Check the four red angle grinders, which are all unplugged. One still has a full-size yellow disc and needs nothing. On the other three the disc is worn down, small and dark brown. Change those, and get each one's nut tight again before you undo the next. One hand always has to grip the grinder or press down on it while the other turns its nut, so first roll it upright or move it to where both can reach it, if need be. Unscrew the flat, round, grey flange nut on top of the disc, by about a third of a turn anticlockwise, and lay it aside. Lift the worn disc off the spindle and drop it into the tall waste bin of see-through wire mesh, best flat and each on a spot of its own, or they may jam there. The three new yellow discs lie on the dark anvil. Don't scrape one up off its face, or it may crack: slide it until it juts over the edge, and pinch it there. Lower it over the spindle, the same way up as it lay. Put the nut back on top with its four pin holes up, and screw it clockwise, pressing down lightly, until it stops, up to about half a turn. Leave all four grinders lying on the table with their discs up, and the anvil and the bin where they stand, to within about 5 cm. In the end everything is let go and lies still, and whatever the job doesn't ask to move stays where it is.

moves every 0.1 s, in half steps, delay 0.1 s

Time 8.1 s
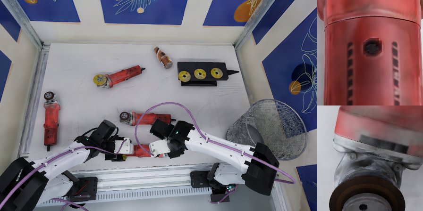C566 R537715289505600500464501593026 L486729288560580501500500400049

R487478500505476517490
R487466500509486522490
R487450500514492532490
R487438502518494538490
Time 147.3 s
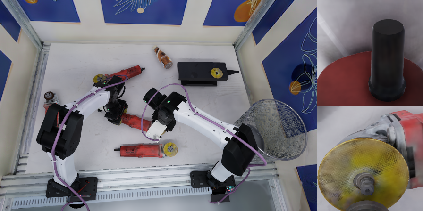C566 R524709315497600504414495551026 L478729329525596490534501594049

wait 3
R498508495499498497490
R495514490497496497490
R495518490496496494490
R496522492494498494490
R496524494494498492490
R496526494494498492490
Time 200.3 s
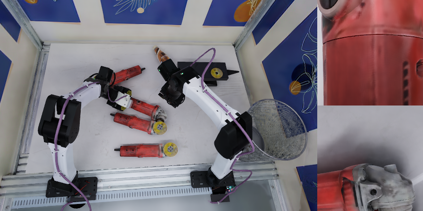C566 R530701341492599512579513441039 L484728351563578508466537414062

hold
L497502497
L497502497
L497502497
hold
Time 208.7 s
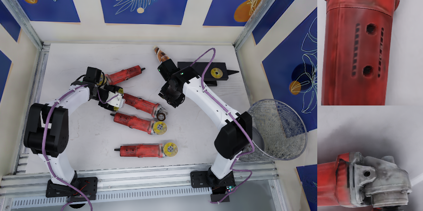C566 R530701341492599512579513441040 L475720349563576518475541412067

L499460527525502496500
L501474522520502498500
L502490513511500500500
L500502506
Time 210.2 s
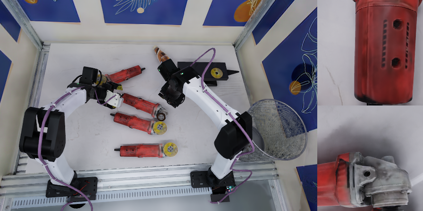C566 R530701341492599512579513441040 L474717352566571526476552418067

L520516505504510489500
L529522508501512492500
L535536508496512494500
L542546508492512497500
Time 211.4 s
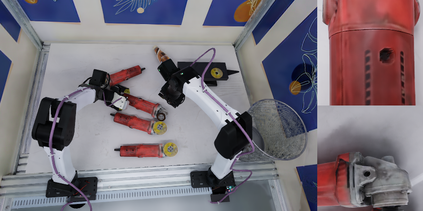C566 R530701341492599512579513441040 L483726353570569518470552420067

L516510508
L514510507
L515512505
L512512502
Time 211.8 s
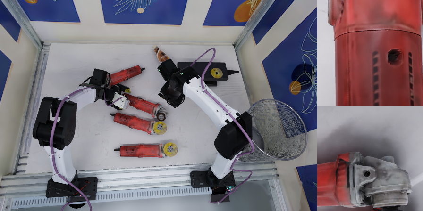C566 R530701341492599512579513441040 L483726354571568518469552421067

L509508499
L503502497
hold
hold
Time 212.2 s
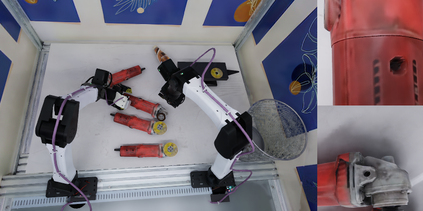C566 R530701341492599512579513441040 L485727354572568516468552421067

hold
L499500497498498499460
L499500497498498499460
L498500499500498500460
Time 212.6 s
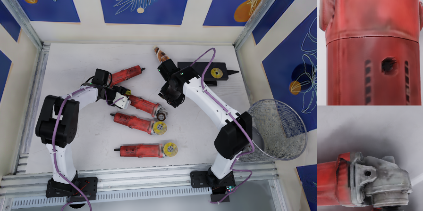C566 R530701341492599512579513441040 L485727354572568516468552421049

L500498500500500500460
L500498500500500500460
L498502495493498502490
L496504492488498504490
L498504493483498505490
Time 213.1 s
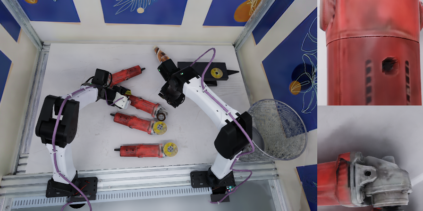C566 R530701341492599512579513441040 L485727354572568515468552420050

L498502493480500508490
L496502492478500509490
L497500490476500509490
L497500490475500510490
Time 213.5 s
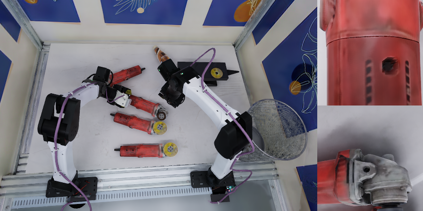C566 R530701341492599512579513441040 L485728354570571510467544416050

L496500488475500510490
L496500486473500512490
L496498486473500512490
L495498483471500511490
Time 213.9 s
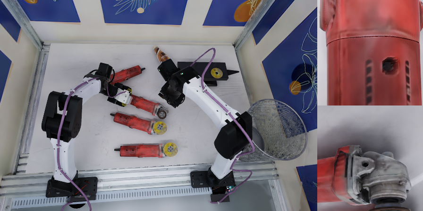C566 R530701341492599512579513441040 L485728355567574503466535413050

L493498483470500513490
L494498481468500512490
L493498478466500512490
L491498476466500513490
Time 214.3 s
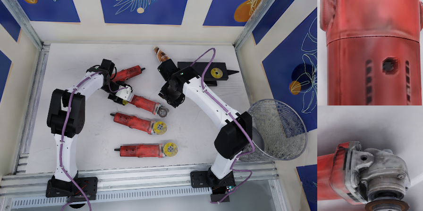C566 R530701341492599512579513441040 L485728356563577494464523409050

L492496474466500513490
L491496471466500513490
L490496469466500513490
L488496466464498513490
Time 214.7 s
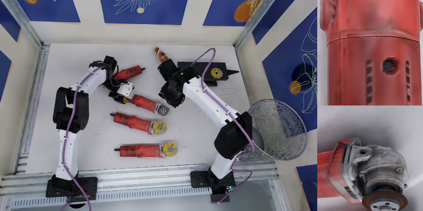C566 R530701341492599512579513441040 L485728356560579487463513408050

L487494464463498515490
L486494461461498514490
L487494459461498514490
L485494459461498514490
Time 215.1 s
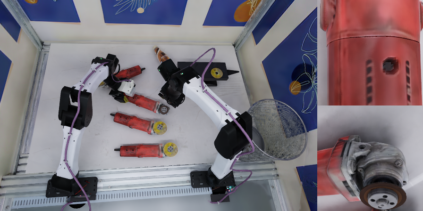C566 R530701341492599512579513441040 L485728357557579480463503407050

L485492457461500514490
L485492457463500515490
L484490454466500513490
L485492459468500512490
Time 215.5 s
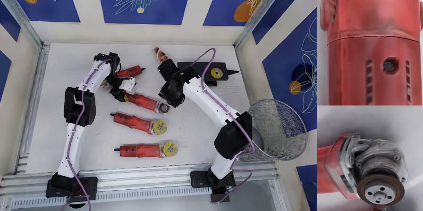C566 R530701341492599512579513441040 L486728357555579473463494407050

L488494462471500511490
L488494462473500510490
L486494461476500509490
L486494461478500507490
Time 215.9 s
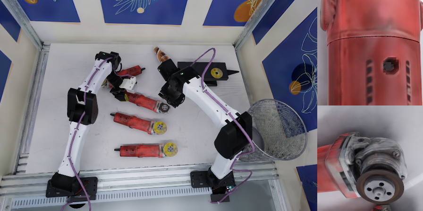C566 R530701341492599512579513441040 L486728357553579470464490407050

L486494461478500507490
L486494461478500507490
L486494461478500507490
L488494462478500507490
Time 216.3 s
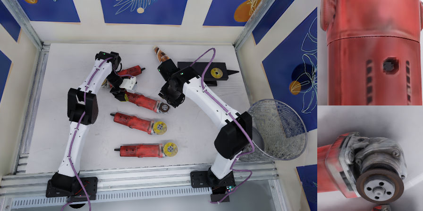C566 R530701341492599512579513441040 L485728357553579470464489407050

L488494462481502506490
L488494462481502506490
L488494462481502506490
L488494462481502506490
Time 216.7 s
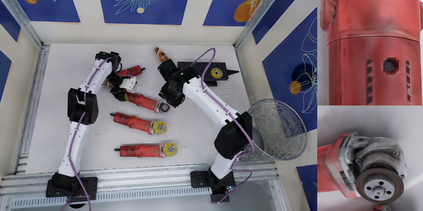C566 R530701341492599512579513441040 L485728357553579470464489407050

L488494462481502506490
L488494462481502506490
L495494479490500505490
L498494493498498506490
L497494497501496504490
L496492494497494508490
L494490492496492511490
L493488489494488513490
L493488485491484514490
L493488483491482514490
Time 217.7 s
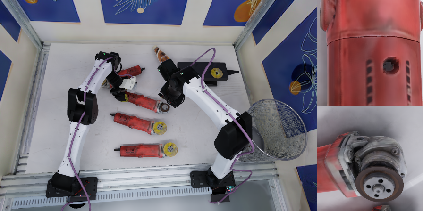C566 R530701341492599512579513441040 L485728356553579469468485406050

L494488485492484512490
L496488488495486509490
L498488489497488508490
L500488489497486508490
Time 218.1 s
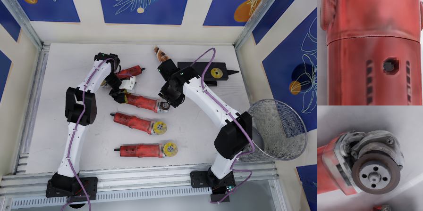C566 R530701341492599512579513441040 L484728353552579467477476406050

L500488489498488506490
L501488492498488506490
L502488494501490504490
L503488497503492503490
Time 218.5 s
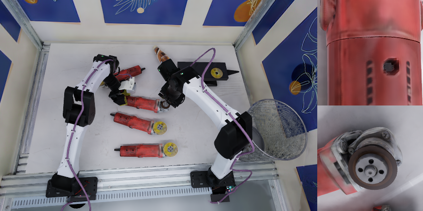C566 R530701341492599512579513441040 L483728351553578466483470406050

L504488499503494503490
L505488504506496502490
L505488504508498503490
L505488504508498503490
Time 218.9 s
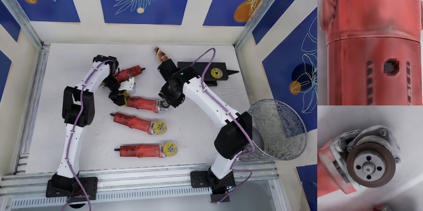C566 R530701341492599512579513441040 L483728350553578466485468406050

L504488506508498501490
L506488508508500501490
L505488510511502500490
L505488510511502500490
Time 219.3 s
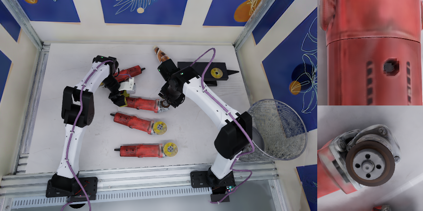C566 R530701341492599512579513441040 L483727349553578466487467406050

L505490510511502500490
L505492510507500498490
L504494508
L504496508
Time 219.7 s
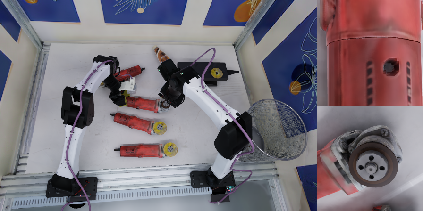C566 R530701341492599512579513441040 L483727350551580467487470406050

L504496508
L504496508
L504496508
L504496508
L504496508
L504496508
L504496508
L504496508
L504496508
L504498508504500495490
L504500508505500493490
L504504506503500492490
L505506504501500490490
L508506503501500490490
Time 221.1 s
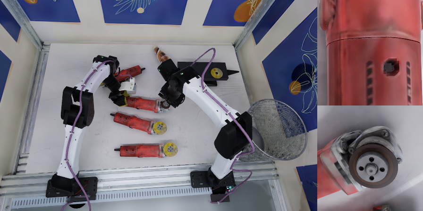C566 R530701341492599512579513441040 L483727350552579468486471405050

L508506503500498489490
L508504503499498491490
L508502503500498494490
L508502501500498494490
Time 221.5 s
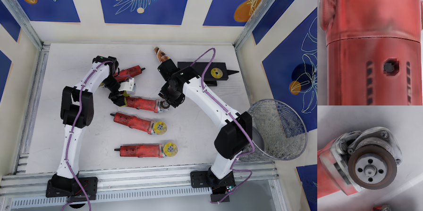C566 R530701341492599512579513441040 L483728350553579468485471405050

L508502501500498494490
L508502503500498494490
L508502503
L508500503
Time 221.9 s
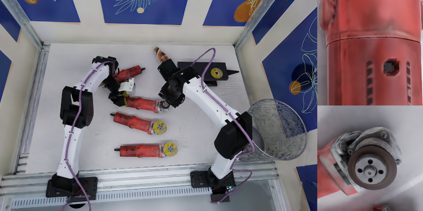C566 R530701341492599512579513441040 L483728350553579468485472405050

L508500503
L508500503
L508500503
L508502503
L506502502
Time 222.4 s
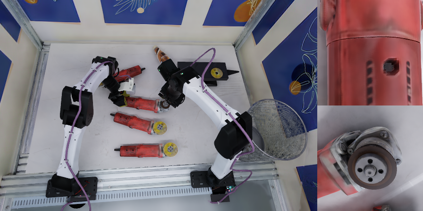C566 R530701341492599512579513441040 L483728350554578468485472405050

L505500504
L503500503
L503500503
hold
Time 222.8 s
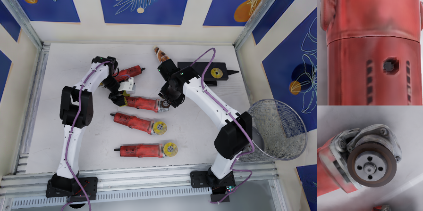C566 R530701341492599512579513441040 L484728351556577470485474405050

L499500496
L498502495
L498502495
L499500497495500502517
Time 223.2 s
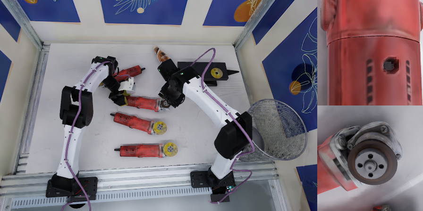C566 R530701341492599512579513441040 L484728351556577470485474405050

L501500503496500501517
L499500502496500501516
L484520497495502513500
L473540486493504521500
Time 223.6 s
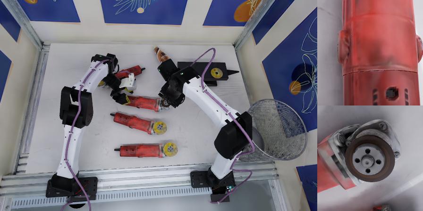C566 R530701341492599512579513441040 L488722353565571473484477404066

L469544485491504525500
L467546486493504527500
L465546486493506527500
L466546488495506528500
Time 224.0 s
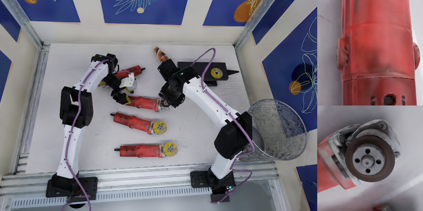C566 R530701341492599512579513441040 L488722353565570471484475404066

L467542491497506527500
L470530494500506523500
L475518500504504518500
L480512502506504515500
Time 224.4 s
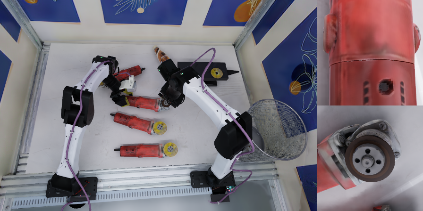C566 R530701341492599512579513441040 L486726351560573468485471405066

L487510502505502510500
L491506501504502506500
L495502502
hold
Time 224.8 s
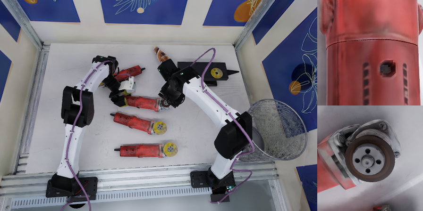C566 R530701341492599512579513441040 L484728351556577468485472405066

hold
hold
L502498501
L504496501
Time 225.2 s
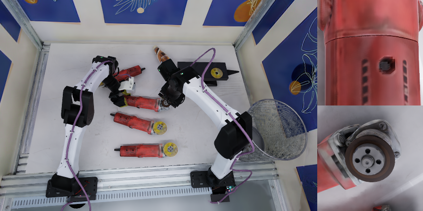C566 R530701341492599512579513441040 L484728351556577468485471405066

L505494504
L504492508
L502492505
L502492505
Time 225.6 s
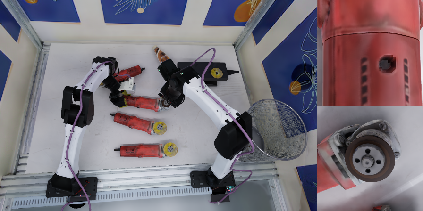C566 R530701341492599512579513441040 L484729351556577468485471405066

L503490503
L504490501
L502490501
R499506502498500499500 L501490503
R500514506496502499500 L501492503
R500532513493502495500 L502492501
R498548518489502494500 L502492501
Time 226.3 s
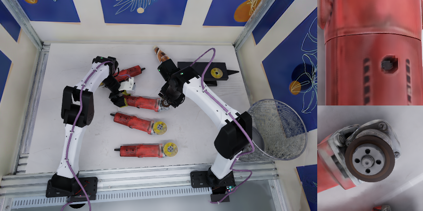C566 R530702341493599511580513441040 L484728351556577468485472405066

R499558521487504494500 L502494501
R498554523489504494500
R496542518491502495500
R495532515493502495500
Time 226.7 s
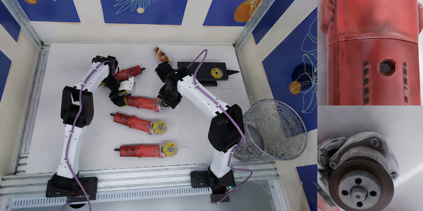C566 R531713343498600503579504439040 L484727351556577469485473405066

R495524513
R497518509496500499500
R497512508
R499510508
